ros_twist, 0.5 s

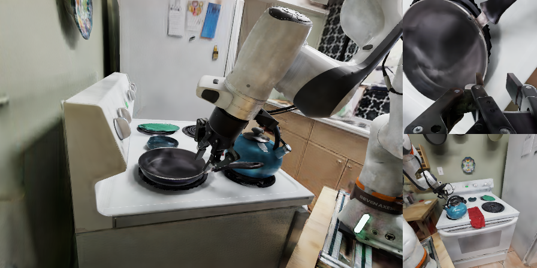R 368 456 98, 40 -7 -91, -90 13 -41, 34. Camera 104 813 320, 59 -74 -32, -75 -65 13

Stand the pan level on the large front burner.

twist: {linear: {x: 0.001, y: 0.000, z: 0.001}, angular: {x: 0.00, y: 0.00, z: -0.01}}
gripper: {position: 0.034}
